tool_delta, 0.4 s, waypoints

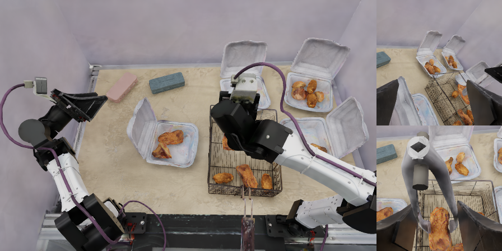R 104 652 441, 8 33 94, 100 1 -9, 51. L -301 609 457, 61 -13 78, 60 -57 -56, 87. Camera 986, -5 87 50, 100 5 0

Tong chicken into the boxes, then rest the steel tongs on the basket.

R510431491525502497474 L500500500500500500501
